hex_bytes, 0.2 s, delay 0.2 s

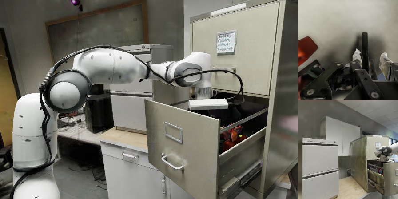R 189 344 674, -3 100 -4, -100 -3 3, 39. Camera 602, -1 24 97, 100 6 0

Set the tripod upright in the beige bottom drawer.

8077FF7F98067EA8008C9
